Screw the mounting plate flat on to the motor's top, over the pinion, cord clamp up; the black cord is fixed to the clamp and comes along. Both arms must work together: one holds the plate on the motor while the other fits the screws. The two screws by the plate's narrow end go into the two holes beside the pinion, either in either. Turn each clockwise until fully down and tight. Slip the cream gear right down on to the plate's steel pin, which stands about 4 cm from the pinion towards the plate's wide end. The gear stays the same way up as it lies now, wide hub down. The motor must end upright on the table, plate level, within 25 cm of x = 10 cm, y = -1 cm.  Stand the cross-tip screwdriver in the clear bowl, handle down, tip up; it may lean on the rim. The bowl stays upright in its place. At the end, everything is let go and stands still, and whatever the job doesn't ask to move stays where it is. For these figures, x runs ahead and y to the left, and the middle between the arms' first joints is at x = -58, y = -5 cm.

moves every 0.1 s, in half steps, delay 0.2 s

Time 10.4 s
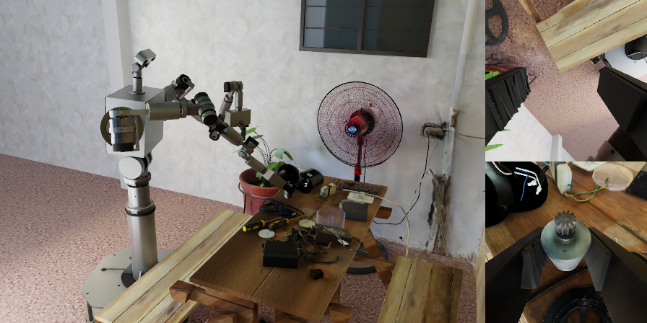C520 R550697710572565526534500406036e466595654 L488675829495600501424497435072e461659852

R445498431502534502500
R447498429500534500500
R447500431500534500500
R452500438500530502500
R457500446500526502500
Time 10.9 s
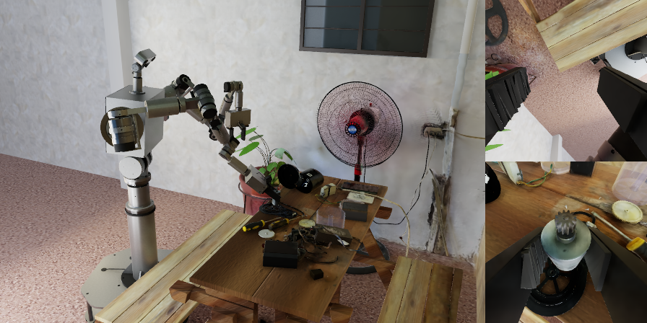C520 R535696689577564500500499400036e466589652 L488675829495600501424497435072e461659852

R467502455500522500500
R472506465500520500500e503512494
R482514478500512500500e505518491
R487524489
R493528493
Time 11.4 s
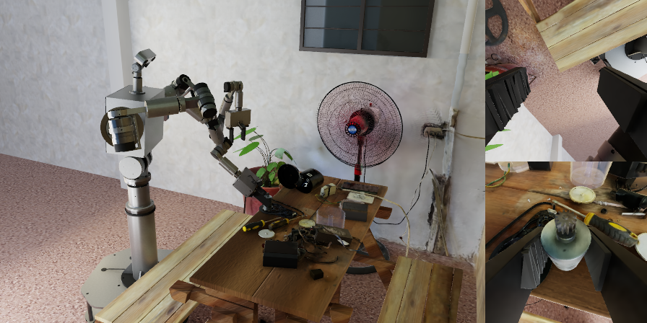C520 R525697676575564482478499403036e466589651 L488675829495600501424497435072e461659852

R498532498
R500526500
R498516500
R498508500
Re503508492
